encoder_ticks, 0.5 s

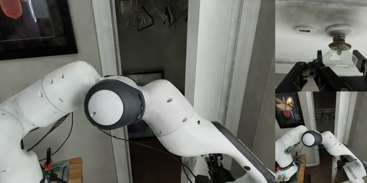R joints -12 63 -17 -85 92 73 -60, 647 1 119, 22 98 0, -7 2 100, 55. Camera 265 -498 647, 21 90 -39, 97 -25 -6
1911,2760,1857,1082,3091,2883,1365,55

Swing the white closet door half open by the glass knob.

1885,2815,1859,1186,3085,2858,1454,15
